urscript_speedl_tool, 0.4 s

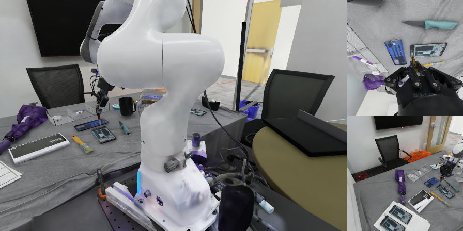R -380 328 853, -31 93 -20, 53 -1 -85, 18. Camera 433, 0 38 92, 100 0 0

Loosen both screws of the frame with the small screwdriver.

speedl(in_tool([0.002, 0.006, 0.013, -0.01, 0.00, 0.00]), a=5)
rq_move(255)
